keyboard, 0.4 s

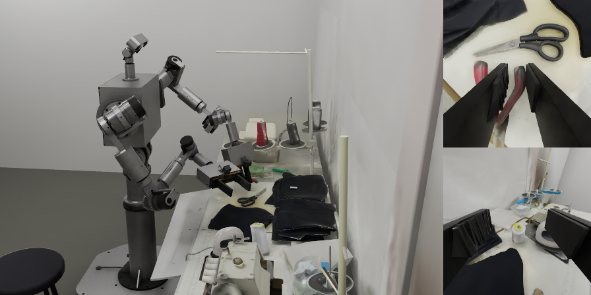R 60 698 1485, 59 14 -80, -80 -3 -60, 72. L 106 821 1821, 26 92 -29, -75 1 -66, 23. Camera 884, 0 34 94, 100 0 0

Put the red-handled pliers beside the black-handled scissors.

R> x1 L> d1 f5 x23
